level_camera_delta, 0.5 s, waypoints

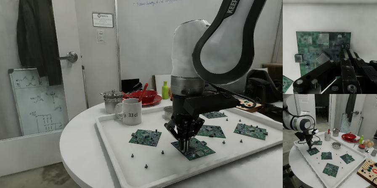R 121 278 438, 0 100 -1, -93 0 -38, 1. Camera 305, 0 25 97, 100 2 0

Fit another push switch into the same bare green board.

R498499501500499500499
